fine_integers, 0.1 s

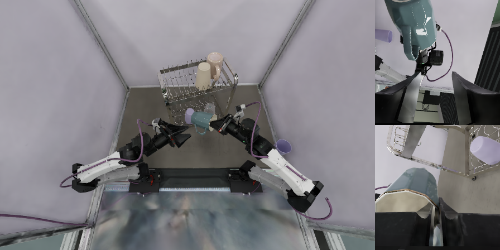R 203 -87 316, 72 67 -18, 19 -44 -88, 7. L 120 35 392, 59 -80 -1, 22 15 96, 53. Camera -167 12 965, 49 3 -87, 0 -100 -3
20256,-8702,31632,-18189,3178,-9228,706,12024,3479,39226,14293,6952,2869,5283

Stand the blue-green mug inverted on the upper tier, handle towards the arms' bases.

20171,-8142,34984,-16696,3112,-9607,0,12041,3486,39227,14291,6956,2874,5275
